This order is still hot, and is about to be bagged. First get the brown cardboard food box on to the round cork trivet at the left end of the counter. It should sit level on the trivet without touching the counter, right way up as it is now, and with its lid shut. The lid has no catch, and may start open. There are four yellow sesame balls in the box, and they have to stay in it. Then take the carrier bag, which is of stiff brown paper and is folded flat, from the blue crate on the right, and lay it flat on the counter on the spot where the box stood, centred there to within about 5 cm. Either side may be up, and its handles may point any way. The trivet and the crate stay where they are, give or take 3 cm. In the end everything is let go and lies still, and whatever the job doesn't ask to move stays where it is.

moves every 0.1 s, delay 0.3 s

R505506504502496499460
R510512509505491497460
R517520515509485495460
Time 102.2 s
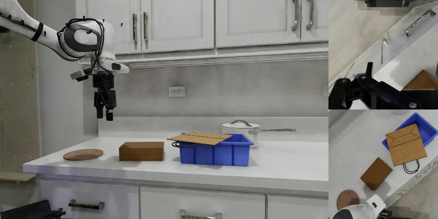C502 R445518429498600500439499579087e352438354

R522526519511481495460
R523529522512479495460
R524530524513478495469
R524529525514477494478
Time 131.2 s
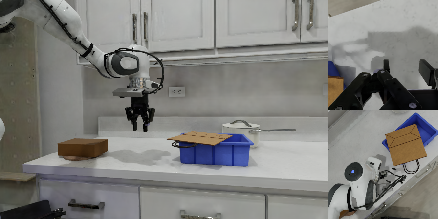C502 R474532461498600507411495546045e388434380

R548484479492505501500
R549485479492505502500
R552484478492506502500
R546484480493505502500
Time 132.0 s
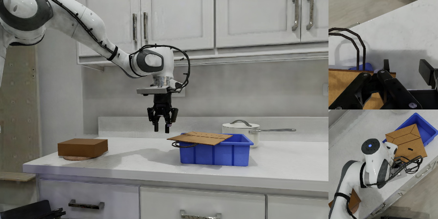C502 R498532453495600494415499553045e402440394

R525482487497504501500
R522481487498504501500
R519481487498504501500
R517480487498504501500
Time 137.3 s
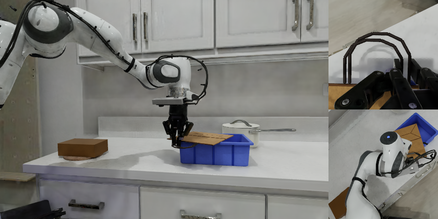C502 R511544445492599488419501559014e411447400

R496446509522500486490
R492443509524499486490
R490445509524499486490
R490448509524499486490
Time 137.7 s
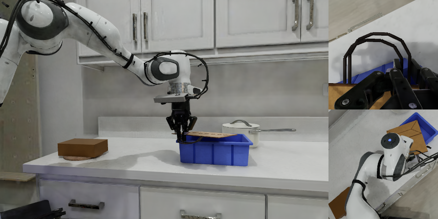C502 R518535449505600503419502559014e408444396

R492451510523499486490
R493453511522499486490
R494453512522498486490
R495454513522498485490
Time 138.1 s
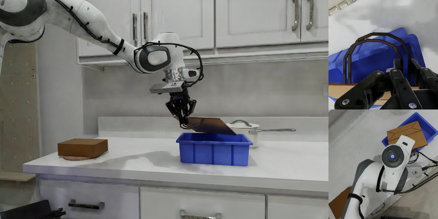C502 R520521453519595524419502559014e400438387

R496453512522498485490
R497453512522499485490
R494467507515499490490
R490481504509499495490
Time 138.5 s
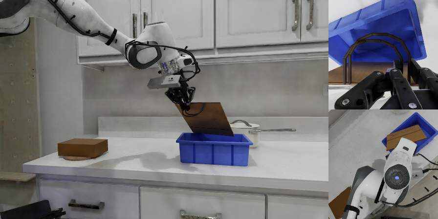C502 R523505458535581546419501559014e394435381

R488492502504498498490
R489496503503498499490
R489497503
R490497503
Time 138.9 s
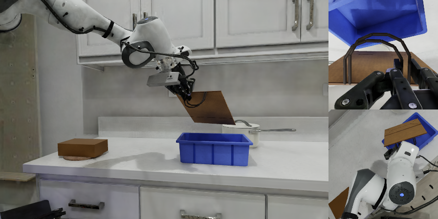C502 R524498459541573555420501559014e391434378

R490497502
R493497500
R496498498
R499500498
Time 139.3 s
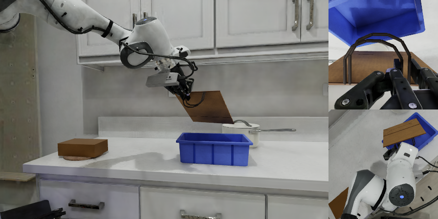C502 R522497460541571557419500558014e390434377

hold
R502501500
R502501501
R502500501
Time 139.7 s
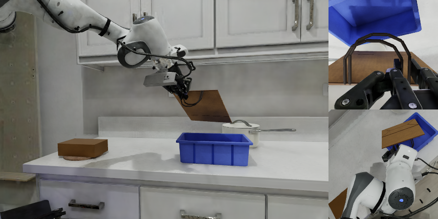C502 R521496460541571558419500558014e389434376

R502500501
R502500501
R502500501
R502500501
R502500501
R488503503500496500490
R473506506499492500490
R470507505500492500490
R459507505500490501490
R451506504501488501490
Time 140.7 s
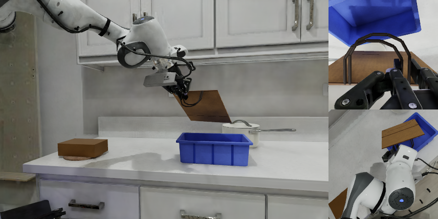C502 R519497460540571558417501556014e388434375

R444506504501487501490
R452504502501489502490
R450505502501488502490
R448505502500487502490
